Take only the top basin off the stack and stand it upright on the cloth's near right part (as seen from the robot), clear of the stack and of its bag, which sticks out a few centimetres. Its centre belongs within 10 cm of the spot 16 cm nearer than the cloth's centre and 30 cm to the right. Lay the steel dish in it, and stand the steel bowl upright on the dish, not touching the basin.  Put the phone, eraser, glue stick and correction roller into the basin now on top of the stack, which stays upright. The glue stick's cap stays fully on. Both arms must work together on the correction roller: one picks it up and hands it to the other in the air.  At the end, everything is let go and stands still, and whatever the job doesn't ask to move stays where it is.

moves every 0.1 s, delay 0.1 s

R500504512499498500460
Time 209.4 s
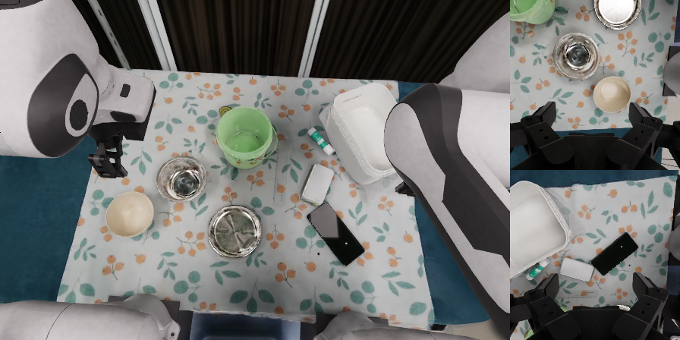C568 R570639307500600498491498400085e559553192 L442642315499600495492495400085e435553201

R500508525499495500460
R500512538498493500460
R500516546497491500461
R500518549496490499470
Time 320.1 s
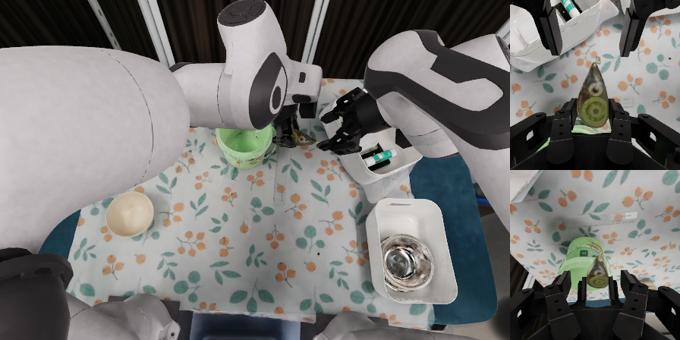C568 R539654334447584511480500402058e560545223 L525662337533594493481500402036e449548252

hold
R494508500
R489515500
R487518501
R487520502
R488519502
R490516501
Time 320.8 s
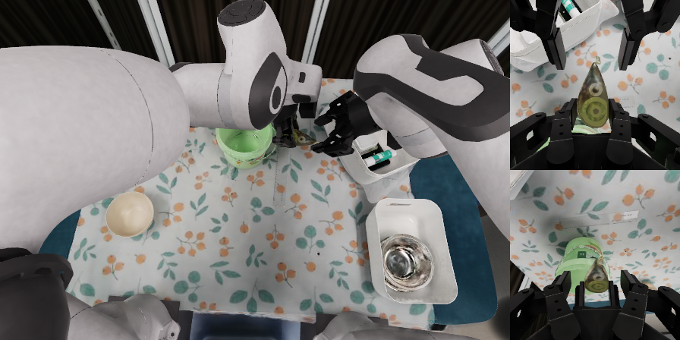C568 R537658334447584510481499402058e560545226 L525662337533594493481500402036e449548252

R492512500
R493511500
R493510500
R494509500
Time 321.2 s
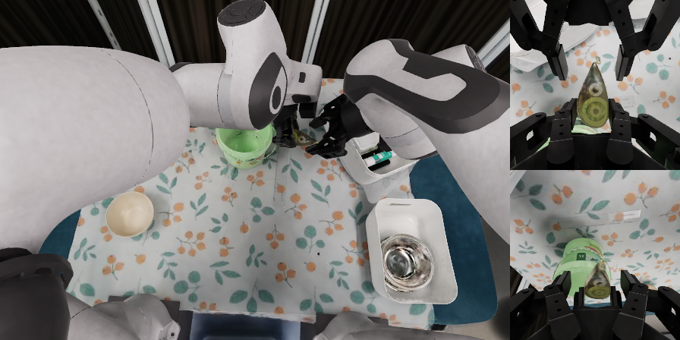C568 R534661335446584509481499402058e560545229 L525662337533594493481500402036e449548252

R494508499
R495508499
R496506499
R496505499
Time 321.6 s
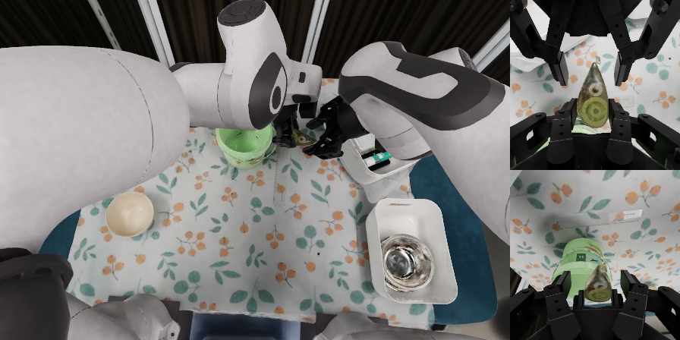C568 R533663335446584509481499402058e560545231 L525662337533594493481500402036e449548252

R497504498
R497504498
R498503498
R498503498
R498503498
R498503498
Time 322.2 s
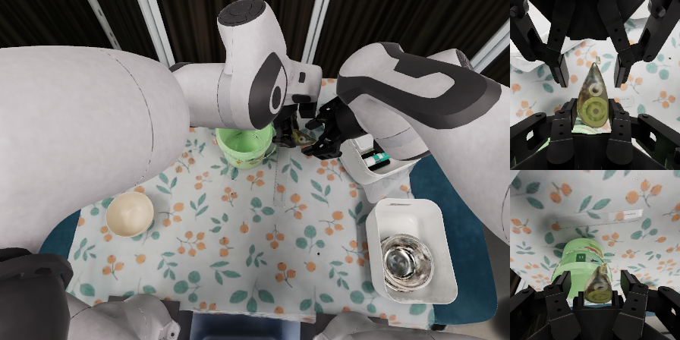C568 R533664336446584510481499402058e560546231 L525662337533594493481500402036e449548252

R499503497501501499460
R500503497500501500460
R500501498500501500460
R501499499500501500460
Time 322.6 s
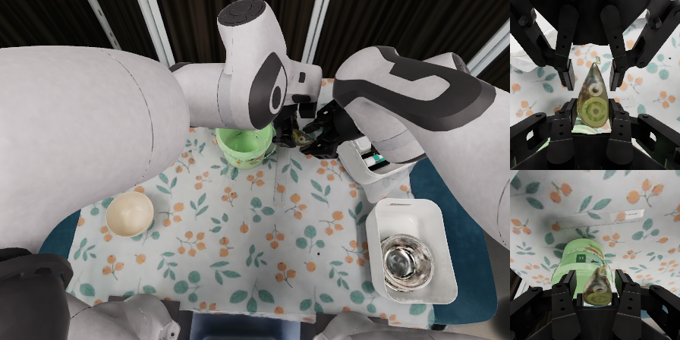C568 R532665335447584510480500402041e560546231 L525662337533594493481500402036e449548252

R501498500500500500463
R501498500500500500471
R501498500500500500471
R501498500500500500471
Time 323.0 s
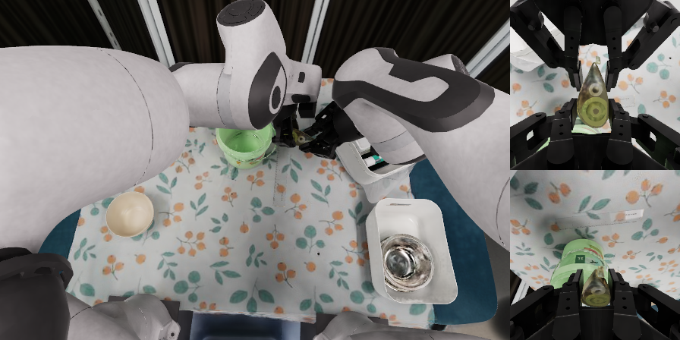C568 R532665335447584510480500402029e560546231 L525662337533594493481500402036e449548252

R501498500
R501498500
R501498500
R501498500
R501498501
R501498501
R501498500
L500501499499500500540
L500501499499500500540
L500501499499499500540
L500500500500499500540
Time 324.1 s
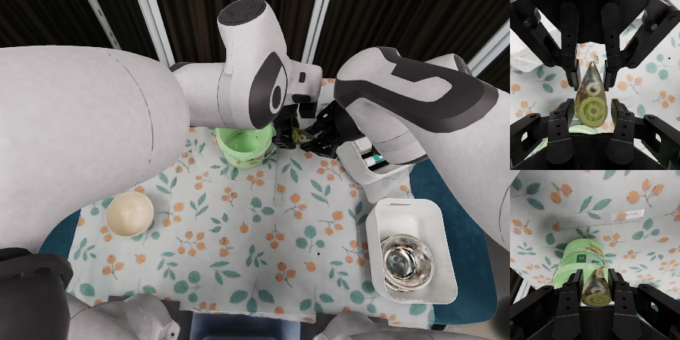C568 R533664335447584511479500402029e560545231 L525662336533594493480500402049e449548252

R507504501499504499490 L498495501500499500532
R515507504498509498490 L496489502500499500523
R529511509497516497490 L492480503500499500514
R540514512496522496490 L487472503500499500506
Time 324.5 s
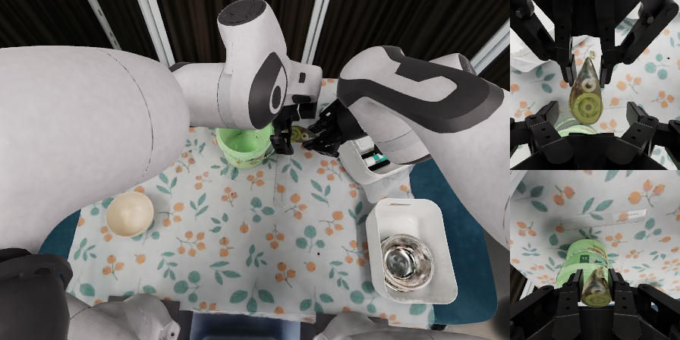C568 R535664336448584513475500403029e560545230 L525661336533594492480499402082e448548251

R533513509497518497490 L488474504
R535515510497519497490 L482472505
R537517512496522496490 L476472505
R529515510496518497490 L478478504
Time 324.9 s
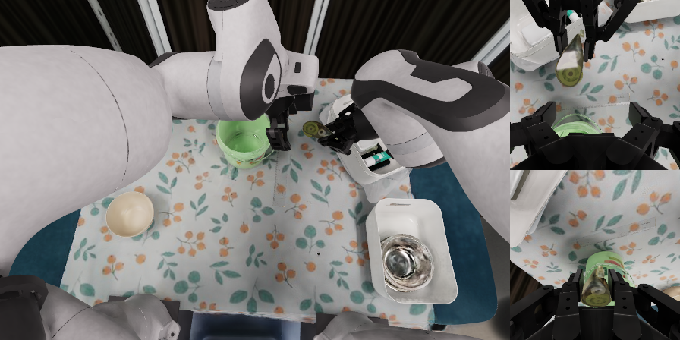C568 R545665339453586521458500409029e561545231 L522655336534594492481499402085e446547248

R532516511496519497490 L471479505
R536517512496522497490 L466481504
R530515510497518497490 L471486503
R533517511496519497490 L466487501
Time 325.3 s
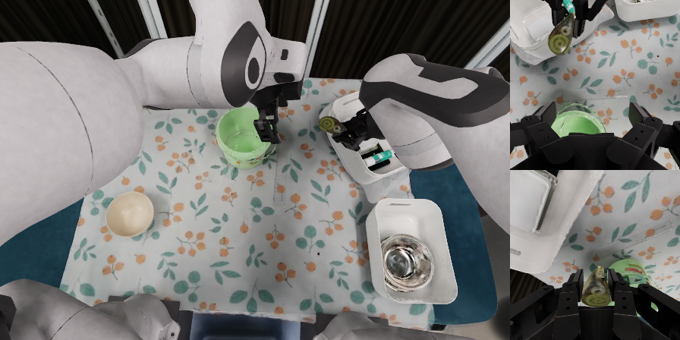C568 R555668343460587528441499419029e561546233 L516650337535593492482498402085e443546244

R537518512496522497490 L462489500
R530516510496518497490 L468492499
R533516512496519497490 L464491499
R537517515496521497490 L461490498
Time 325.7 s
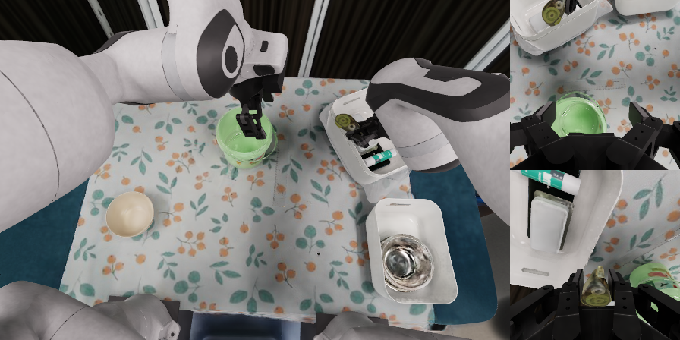C568 R565670345468589532427499431029e562546235 L508647338535593492482498402085e441546241

R530514514497517497490 L467492498
R532519517496518497490 L467492498
R534523520496520497490 L468492498
R530523519496518497490 L473493498
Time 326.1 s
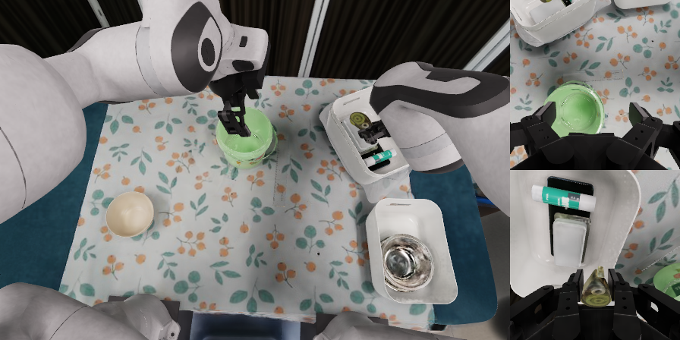C568 R574673347476590535416499445029e563546239 L500645338535593492482498402085e439545238

R522533521497514498490 L475494499
R514539522497510499490 L478495499
R508541523498508499490 L480496499
R505536521499507500490 L482496498
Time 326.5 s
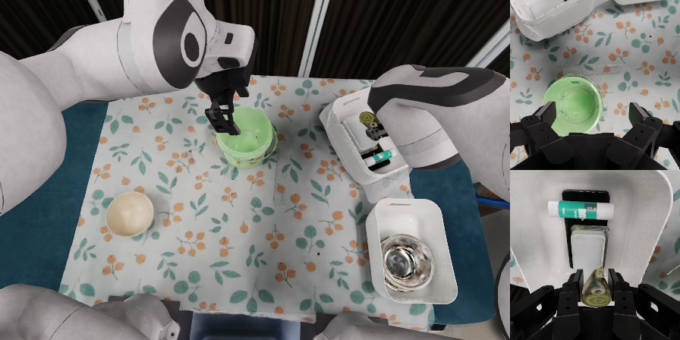C568 R581679351483592536410500456029e565548247 L496644338535593492482498402085e437545236

R500533520499504500490 L486497498
R497529517 L488498499
R496526516 L490498499
R496523514 L490498499
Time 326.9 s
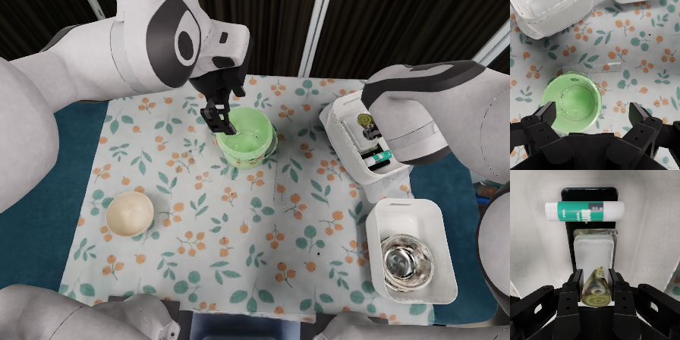C568 R582686354484592535408499460029e566551256 L494643338535593492482498402085e437545235

R497520512 L490498499
R497519511 L492498499
R498518510 L494499499
R498518509 L497499499
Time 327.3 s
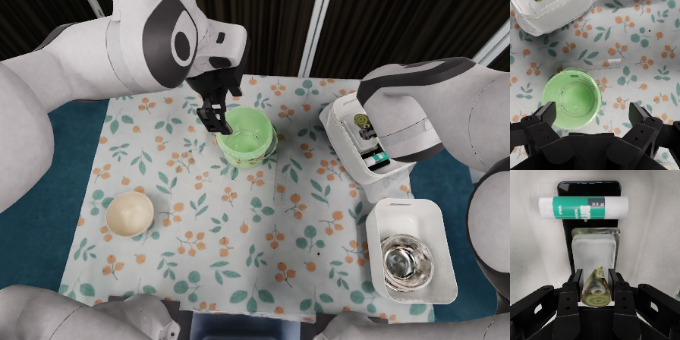C568 R581690356484592535408499460029e566553260 L492643338534594493481499402085e437545235

R498517508
R499515508
R499513507
R500512507
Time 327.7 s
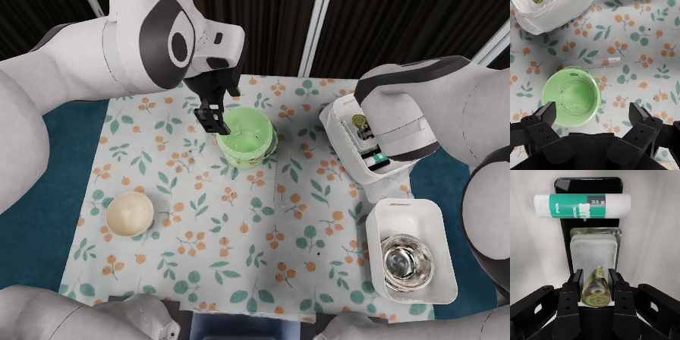C568 R580692357484592535408500460029e567554262 L491643338533594493481499402085e436545234

R500511506
R500510505501501500519
R499510505501501500519
R499510504501501500519
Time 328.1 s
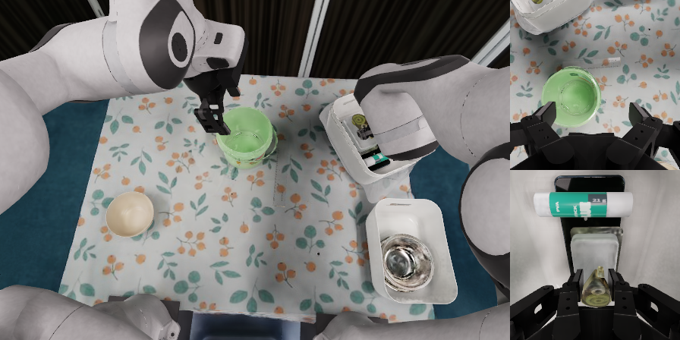C568 R580692357484592535408500460032e567555263 L491643338533594493481499402085e436545234

R500509504500501500512
R500507503
R501504502
hold
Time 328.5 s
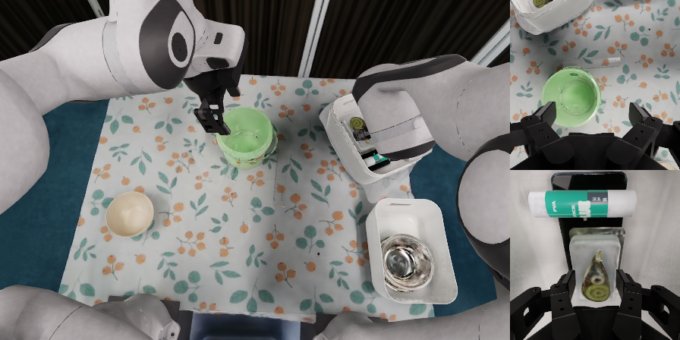C568 R580695358485592536408500461048e567556266 L491643338533594493481499402085e436545234

hold
R499498499
R499498499
R499498499
R500498499
R500498499
R500498499
R500498499
R500498499
R502486494
R504473489
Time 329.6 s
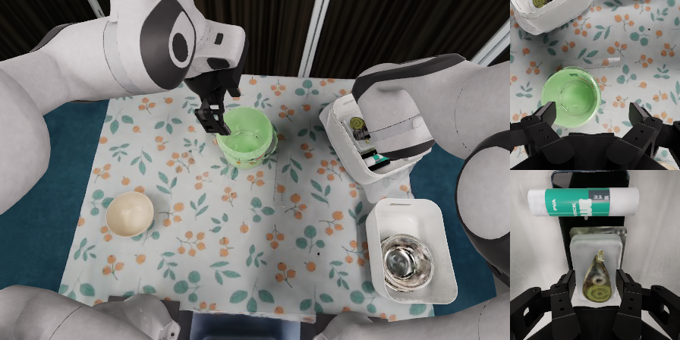C568 R580695359485592536408500461048e568556265 L491643338533594493481499402085e436545234

R507455480
R508440471
R504429469498500501537
R500424469498501502537
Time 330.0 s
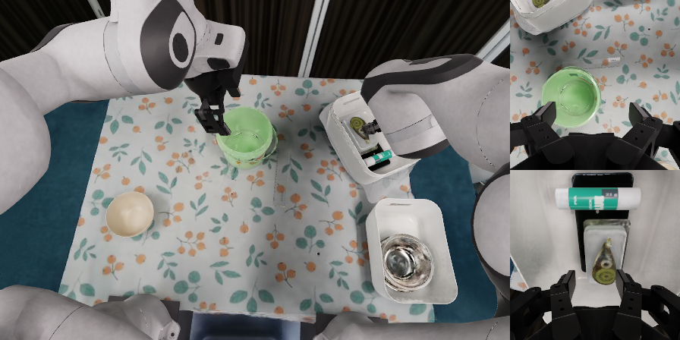C568 R584683358486592537408502460049e567552256 L491643338533594493481499402085e436545234

R496432474498501502534
R495443477498501502526
R496467480497501501518
R499486483496501500509
